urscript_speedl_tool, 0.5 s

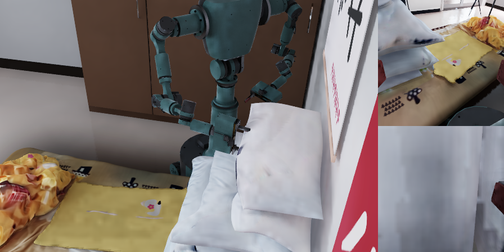R 235 918 1236, 91 4 -41, -6 100 -2, 86. L 341 1110 1824, -74 32 -60, -65 -8 76, 86. Base. Head -25 43. Camera 1610, 0 56 83, 100 0 0

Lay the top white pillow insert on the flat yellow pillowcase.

speedl(in_tool([0.001, 0.004, 0.009, -0.01, 0.00, -0.01]), a=5) # right
rq_move(221) # right
speedl(in_tool([0.000, 0.000, 0.000, 0.00, 0.00, 0.00]), a=5) # left
rq_move(0) # left
set_base([0.000, 0.000, 0.000])
set_head([0.00, 0.00])
